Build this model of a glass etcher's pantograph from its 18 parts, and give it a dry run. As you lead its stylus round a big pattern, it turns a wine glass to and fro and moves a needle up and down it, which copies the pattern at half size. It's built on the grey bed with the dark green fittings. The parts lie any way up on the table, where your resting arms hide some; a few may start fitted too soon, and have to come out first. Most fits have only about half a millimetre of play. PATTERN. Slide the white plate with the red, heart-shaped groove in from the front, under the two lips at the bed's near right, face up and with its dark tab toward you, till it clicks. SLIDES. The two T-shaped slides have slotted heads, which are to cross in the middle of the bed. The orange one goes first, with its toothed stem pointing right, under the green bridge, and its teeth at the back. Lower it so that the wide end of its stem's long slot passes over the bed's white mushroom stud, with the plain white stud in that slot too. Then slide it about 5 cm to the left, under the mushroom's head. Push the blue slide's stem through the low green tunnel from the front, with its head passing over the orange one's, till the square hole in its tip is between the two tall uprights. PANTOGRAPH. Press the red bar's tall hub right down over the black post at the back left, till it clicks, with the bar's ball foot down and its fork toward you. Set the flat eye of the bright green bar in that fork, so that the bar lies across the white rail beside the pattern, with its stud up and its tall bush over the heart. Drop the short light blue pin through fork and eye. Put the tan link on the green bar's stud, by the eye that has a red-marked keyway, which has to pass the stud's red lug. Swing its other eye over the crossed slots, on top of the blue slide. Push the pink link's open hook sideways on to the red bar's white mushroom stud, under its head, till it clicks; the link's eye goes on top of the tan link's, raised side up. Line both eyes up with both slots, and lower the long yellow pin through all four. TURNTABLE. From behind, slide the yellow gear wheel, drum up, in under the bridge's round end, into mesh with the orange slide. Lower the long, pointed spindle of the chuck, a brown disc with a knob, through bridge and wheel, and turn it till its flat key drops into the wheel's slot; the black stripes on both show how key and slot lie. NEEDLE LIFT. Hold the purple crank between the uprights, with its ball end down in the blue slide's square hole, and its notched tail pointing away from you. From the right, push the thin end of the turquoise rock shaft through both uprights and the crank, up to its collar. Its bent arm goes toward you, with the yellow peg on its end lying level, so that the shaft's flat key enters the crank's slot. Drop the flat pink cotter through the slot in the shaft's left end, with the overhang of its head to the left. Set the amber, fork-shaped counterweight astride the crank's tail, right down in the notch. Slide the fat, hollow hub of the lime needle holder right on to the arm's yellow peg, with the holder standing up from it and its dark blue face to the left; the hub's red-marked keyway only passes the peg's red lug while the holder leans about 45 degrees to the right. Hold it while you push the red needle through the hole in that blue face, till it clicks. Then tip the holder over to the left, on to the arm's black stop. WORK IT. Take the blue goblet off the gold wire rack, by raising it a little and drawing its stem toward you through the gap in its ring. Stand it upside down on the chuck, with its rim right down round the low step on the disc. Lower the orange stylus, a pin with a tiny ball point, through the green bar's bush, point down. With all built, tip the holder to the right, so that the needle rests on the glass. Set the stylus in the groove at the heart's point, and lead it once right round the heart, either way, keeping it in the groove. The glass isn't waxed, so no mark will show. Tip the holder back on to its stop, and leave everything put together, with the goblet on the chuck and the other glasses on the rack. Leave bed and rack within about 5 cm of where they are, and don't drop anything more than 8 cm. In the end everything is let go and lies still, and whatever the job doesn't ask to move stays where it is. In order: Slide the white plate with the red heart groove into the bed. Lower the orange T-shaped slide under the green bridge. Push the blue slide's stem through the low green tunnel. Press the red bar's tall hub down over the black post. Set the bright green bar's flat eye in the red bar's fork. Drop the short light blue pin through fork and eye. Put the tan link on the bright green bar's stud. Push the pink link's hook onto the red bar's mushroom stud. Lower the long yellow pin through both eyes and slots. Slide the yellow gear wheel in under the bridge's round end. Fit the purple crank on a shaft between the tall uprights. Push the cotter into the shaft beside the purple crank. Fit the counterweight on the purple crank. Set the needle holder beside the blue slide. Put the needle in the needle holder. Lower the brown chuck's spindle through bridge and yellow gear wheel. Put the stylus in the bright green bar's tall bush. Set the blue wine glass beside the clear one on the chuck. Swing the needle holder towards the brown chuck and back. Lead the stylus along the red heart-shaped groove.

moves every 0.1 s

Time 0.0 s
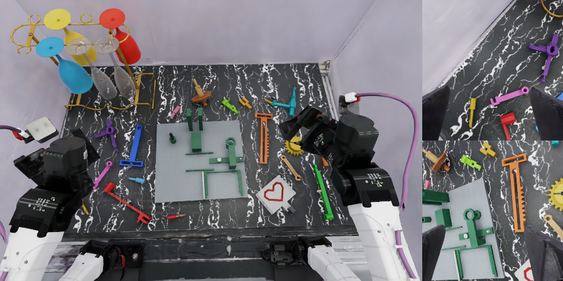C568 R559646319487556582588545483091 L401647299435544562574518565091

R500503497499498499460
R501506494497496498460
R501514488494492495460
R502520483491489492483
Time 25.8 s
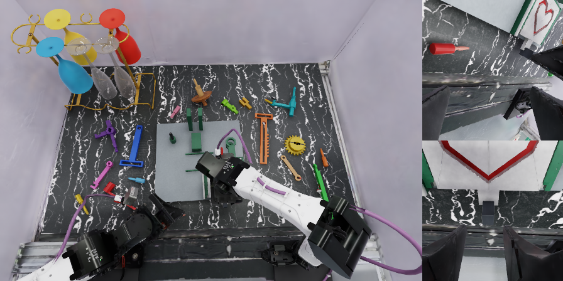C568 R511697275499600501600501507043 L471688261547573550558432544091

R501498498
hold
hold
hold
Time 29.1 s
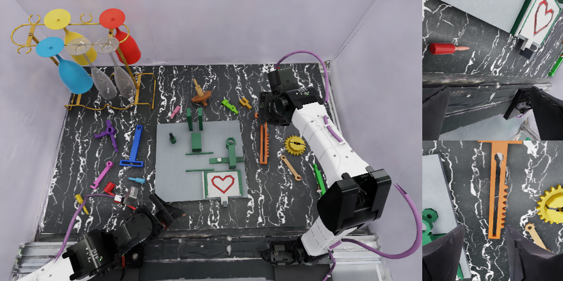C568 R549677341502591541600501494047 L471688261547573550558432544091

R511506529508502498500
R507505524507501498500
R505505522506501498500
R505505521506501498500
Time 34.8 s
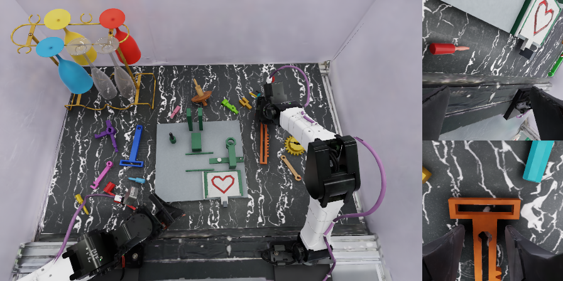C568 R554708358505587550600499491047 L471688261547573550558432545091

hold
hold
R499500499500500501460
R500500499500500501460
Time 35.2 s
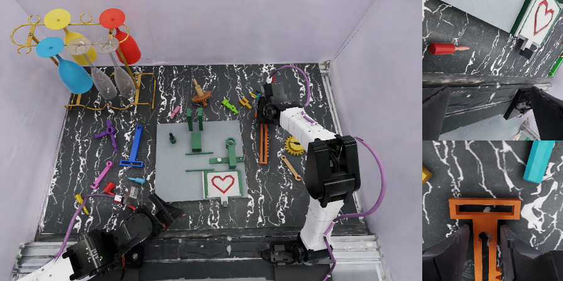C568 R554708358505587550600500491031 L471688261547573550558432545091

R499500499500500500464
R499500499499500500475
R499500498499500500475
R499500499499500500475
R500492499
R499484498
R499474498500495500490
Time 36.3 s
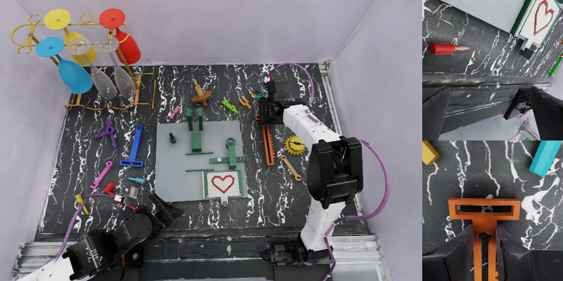C568 R554703355498589545600500506026 L471688261547573550558432545091

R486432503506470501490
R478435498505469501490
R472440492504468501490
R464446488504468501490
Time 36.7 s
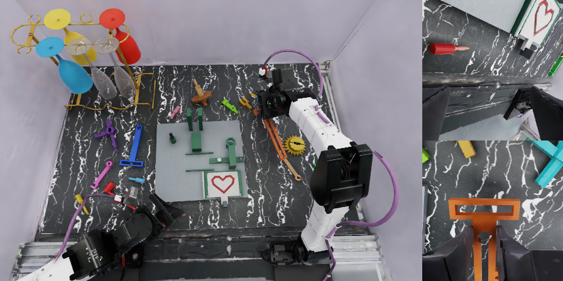C568 R550691355485588544595500531026 L471688261547573550558432545091

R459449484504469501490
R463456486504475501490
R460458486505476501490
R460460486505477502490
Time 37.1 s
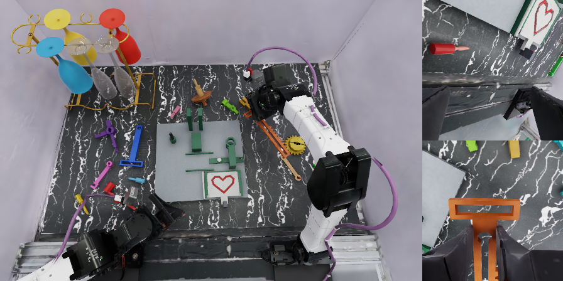C568 R540686351475589538585501553026 L471688261547573550558432545091

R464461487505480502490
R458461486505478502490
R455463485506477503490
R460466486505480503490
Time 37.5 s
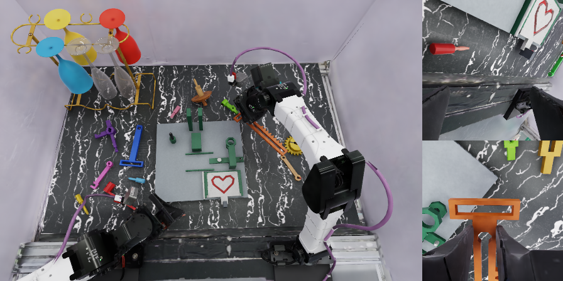C568 R529683346468589533573501568026 L471688261547573550558432545091

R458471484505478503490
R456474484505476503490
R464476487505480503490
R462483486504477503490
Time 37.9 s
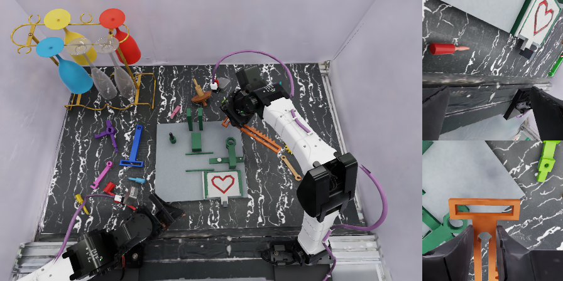C568 R518680341461588527558501581026 L471688261547573550558432545091

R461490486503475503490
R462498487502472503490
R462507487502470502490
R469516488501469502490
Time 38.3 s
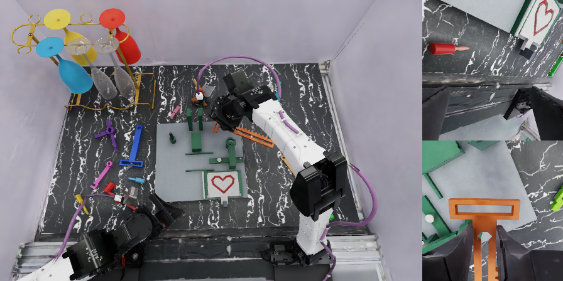C568 R509683337455588518537500593026 L471688261547573550558432545091

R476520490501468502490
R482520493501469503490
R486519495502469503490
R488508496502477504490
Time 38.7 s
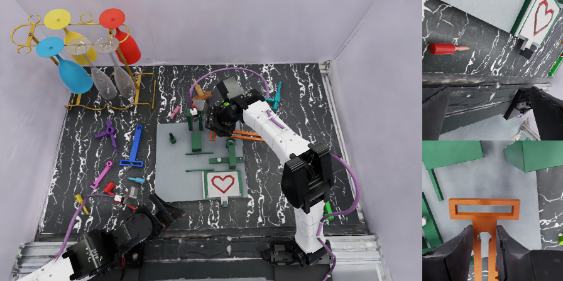C568 R506693335453588505512501599026 L471688261547573550558432545091

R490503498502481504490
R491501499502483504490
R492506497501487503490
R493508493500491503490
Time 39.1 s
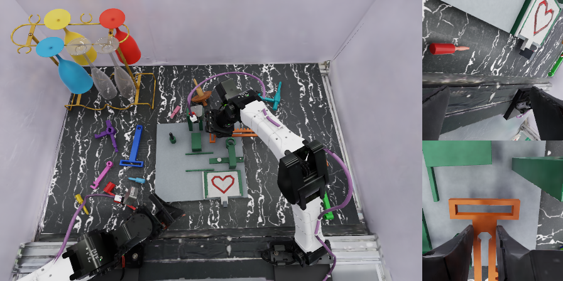C568 R505696335452588500498499600026 L471688261547573550558432545091

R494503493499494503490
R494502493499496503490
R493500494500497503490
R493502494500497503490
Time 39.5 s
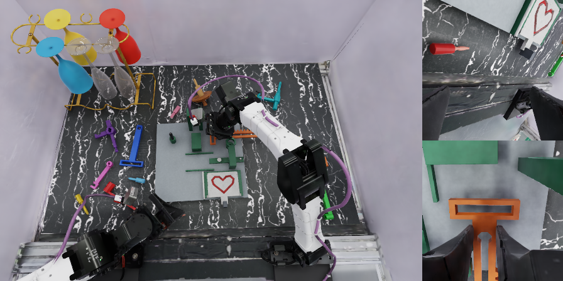C568 R505699334452588498496500600026 L471688261547573550558432545091

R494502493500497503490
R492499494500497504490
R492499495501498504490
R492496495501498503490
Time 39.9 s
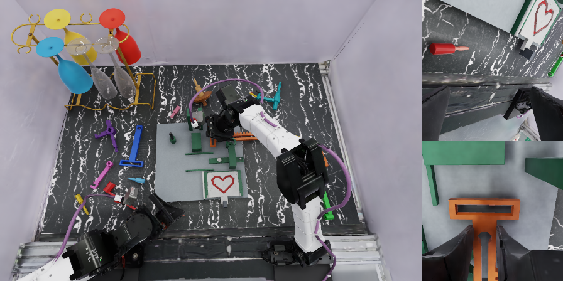C568 R505702333451587498496500600026 L471688261547573550558432545091

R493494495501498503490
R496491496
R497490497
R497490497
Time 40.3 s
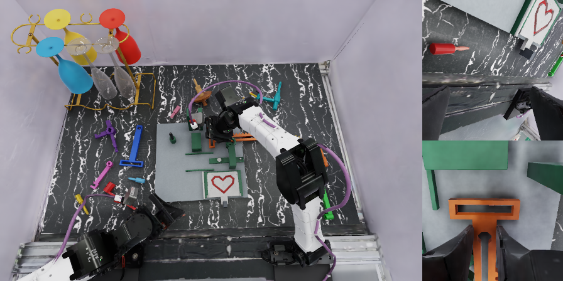C568 R504703333450587497495500600026 L471688261547573550558432545091

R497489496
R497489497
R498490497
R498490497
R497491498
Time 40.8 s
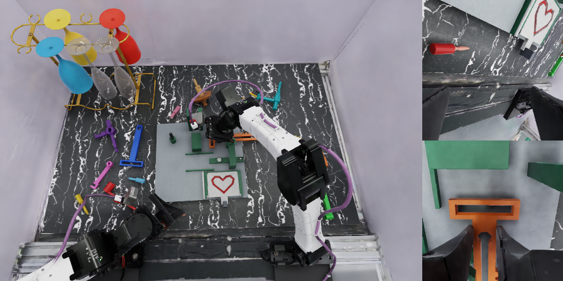C568 R504702332450587498495500600026 L471688261547573550558432545091

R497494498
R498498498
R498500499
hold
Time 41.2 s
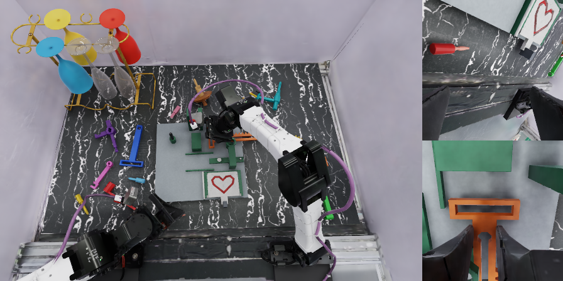C568 R504701332449586497494500600026 L471688261547573550558432545091

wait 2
R499500501
R498499500500500501490
R498499498
R498499497501500502490
R499500495
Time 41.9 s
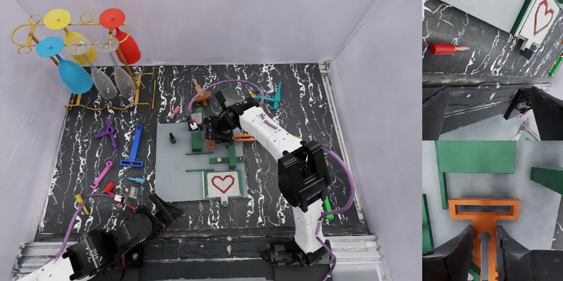C568 R504701331449586496494501600026 L471688261547573550558432545091

R499499494
R498498497
R497497498
R498498496
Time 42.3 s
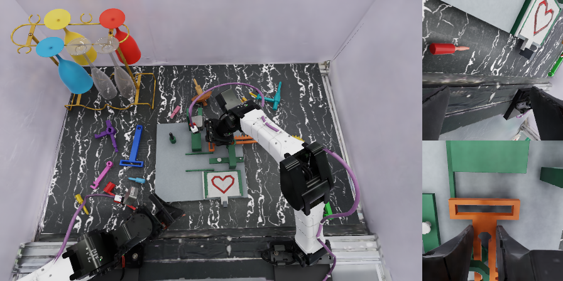C568 R504701328449586496493500600026 L471688261547573550558432545091

R499499493
R499499488
R498499485
R498498483
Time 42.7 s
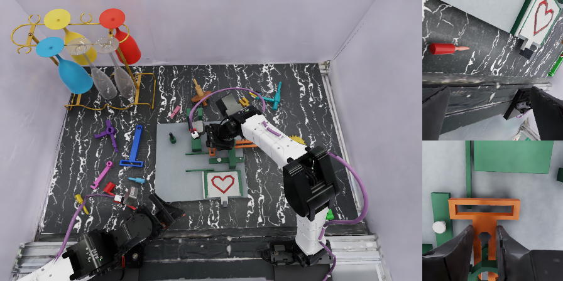C568 R504701323449586495491500600026 L471688261547573550558432545091

R498497483501502502490
R498495485501503503490
R498495486501503504490
R498497491501503504490
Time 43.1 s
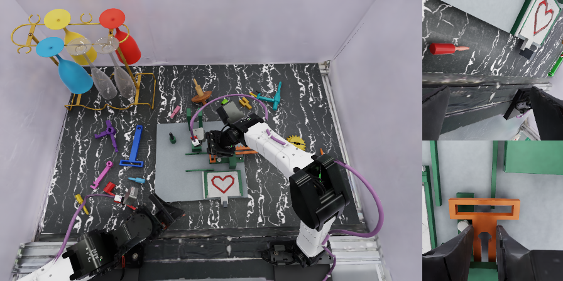C568 R505699317447585495491500600026 L471688261547573550558432545091

R497498492501503505490
R496499494500503505490
R497500493500503505490
R497500494500503505490
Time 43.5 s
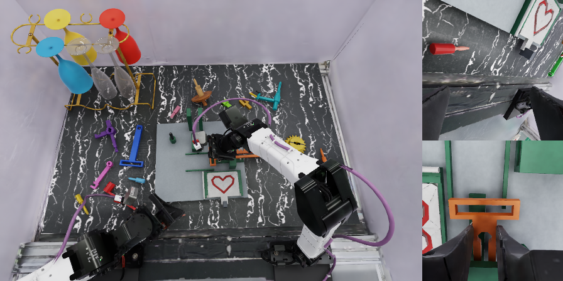C568 R505699314445583496492500600026 L471688261547573550558432545091

R497500494500502506490
R497501494500502507490
R497501496500502508490
R497501499500503506490
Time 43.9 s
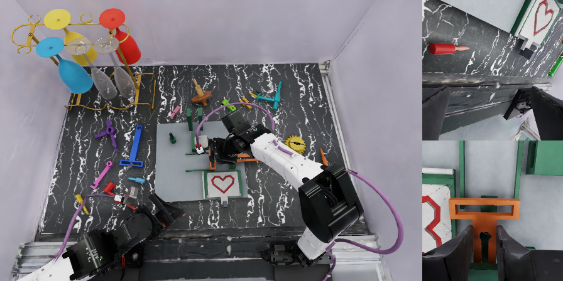C568 R505699310441580495491499600026 L471688261547573550558432545091

R497500503500503504490
R497500503500503503490
R499501504500503502490
R500502504500503502490
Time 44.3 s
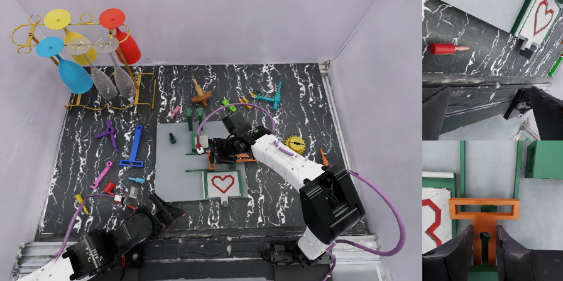C568 R504698310439579496491499600026 L471688261547573550558432545091

R500501504499503501490
R500501503
hold
hold
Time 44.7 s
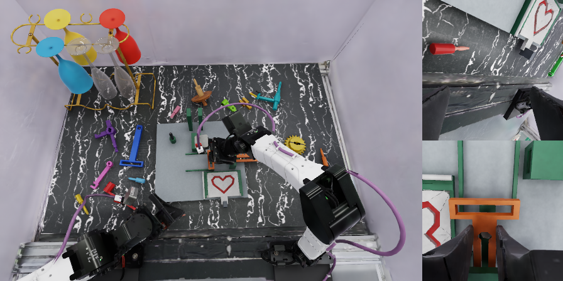C568 R503698311438579496493499600026 L471688261547573550558432545091

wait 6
R501502500
R502503501500501500490
R501504501
R501505501
R500506501
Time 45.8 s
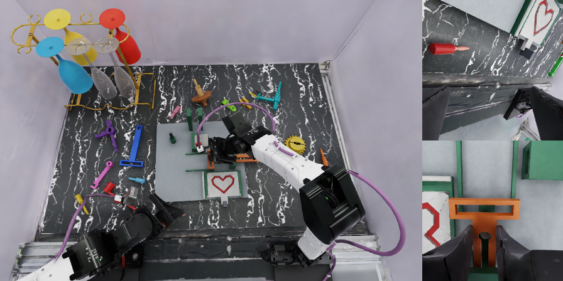C568 R503698311438578497493499600026 L471688261547573550558432545091

R499506501
R499507500
R498507500501500498490
R498508500
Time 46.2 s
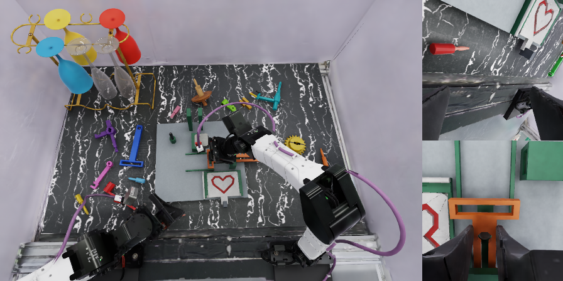C568 R503698311437578497494499600026 L471688261547573550558432545091

R499508500
R501508501
R501508501
R501508501
R501507501
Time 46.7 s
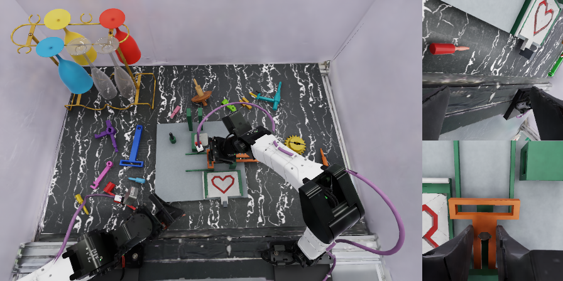C568 R503699311438578497495499600026 L471688261547573550558432545091

R501506501
R501504501
R501503501
R501503500
R501502500
R501502501
R501502500
R501502500
R501502500
R501502501
R501502501
R501502500
R502502500
R502503500
R503503500
R503503500501500498490
R504503499
R504503499
R504503499
R504503499
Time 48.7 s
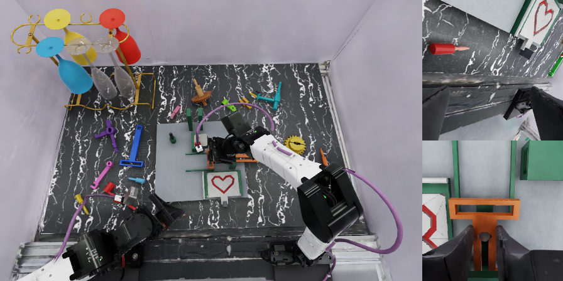C568 R503699311438579497495499600026 L471688261547573550558432545091

R504503499
R504503499
R504503499
R504503499
R504503499
R504503499
R503503499
R503503499
R503503499
R503503499
R503503499
R503502499
R504502499
R504501499
R503501499
R503501499
R503501499
R504501499
R504501499
R503501499
R503501499
R503501499
R503501499
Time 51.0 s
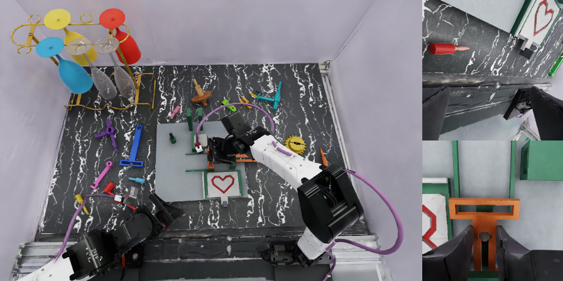C568 R503699311438579498495499600026 L471688261547573550558432545091

R503501499
R503501498
R503501499
R503501499
R503501499
R503501499
R504501499
R504501498
R504501498
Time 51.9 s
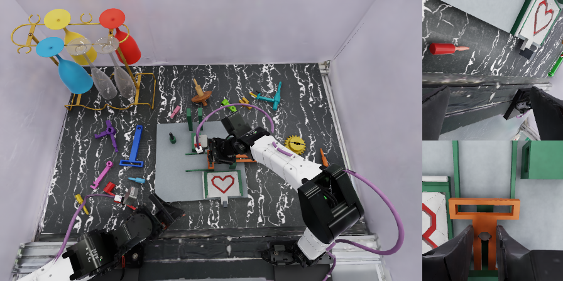C568 R503700311439579498494498600026 L471688261547573550558432545091

R503500498
R501498498
R500498498
R500498498
R500498498
R500498498
R500498498
R500498499
R500498499
R500498499
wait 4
R499499500
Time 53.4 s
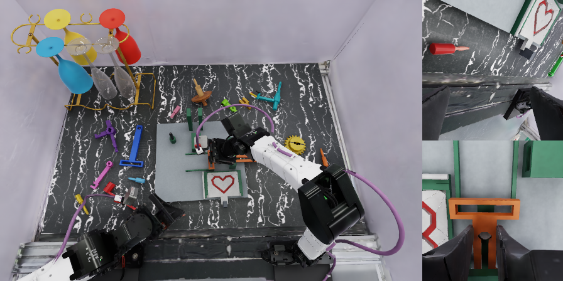C568 R504700311440580498493497600026 L471688261547573550558432545091

R498500500
R497501501499500500490
R496502501
R496503501499500499490
R496504501499501497490
R496506501499501496490
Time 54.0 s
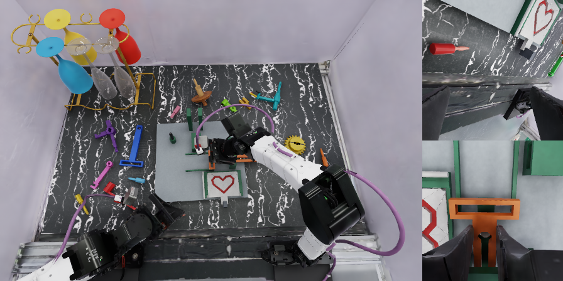C568 R504700311441581498494497600026 L471688261547573550558432545091

R497507502499501495490
R495509502499501495490
R494511502499501495490
R492512502499500495490
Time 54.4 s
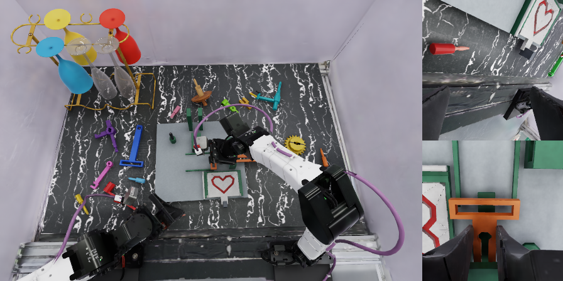C568 R506700311446584499494497600026 L471688261547573550558432545091

R492513502499500496490
R492513502499500497490
R492513502
R492513502
